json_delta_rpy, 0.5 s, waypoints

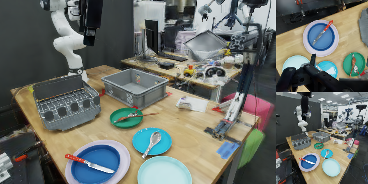R 376 -115 487, -18 27 -95, 24 94 22, 88. Camera 238 -531 540, 50 75 -43, 81 -58 -5

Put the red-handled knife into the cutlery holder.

{"arm": {"position": {"x": -7.2, "y": 13.4, "z": -55.2}, "rotation": {"roll": -2.7, "pitch": -0.7, "yaw": -5.9}, "grip": 0.87}}
